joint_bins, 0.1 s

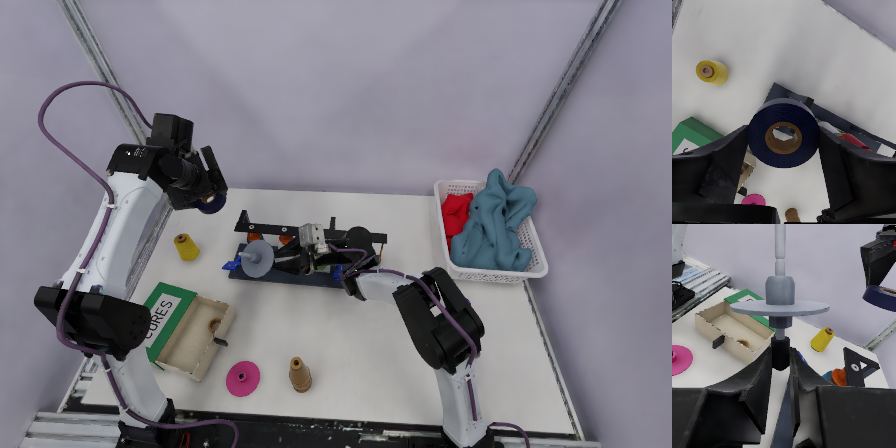R joints 34 121 73 71 -68 1, 326 108 221, -25 96 14, 92 18 35, 18. L joints -6 110 127 -68 -10 -30, 462 271 284, 64 11 -76, 40 -89 20, 72. Camera -73 -54 849, 63 3 -77, 5 -100 0

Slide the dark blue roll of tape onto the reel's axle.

128 128 128 128 128 128 0 125 124 130 123 127 125 86
